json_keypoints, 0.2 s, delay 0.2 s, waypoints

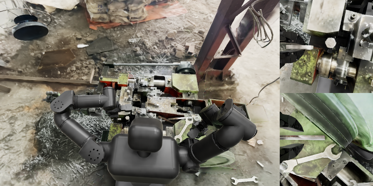R 222 -360 64, 0 1 -100, 76 65 0, 32. L 303 217 39, 1 0 -100, -98 -19 -1, 11. Camera -179 20 1173, 55 2 -84, 6 -100 1
{"right": {"points": [222.1, -360.2, 184.3, 202.1, -376.5, 64.3, 241.4, -342.5, 64.4]}, "left": {"points": [302.2, 216.6, 158.8, 287.6, 214.0, 38.7, 318.1, 219.9, 38.9]}}

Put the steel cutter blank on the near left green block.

{"right": {"points": [222.2, -360.0, 184.4, 201.6, -376.9, 64.4, 241.8, -342.0, 64.4]}, "left": {"points": [264.0, 225.4, 128.9, 255.8, 221.5, 8.9, 274.0, 229.8, 9.0]}}
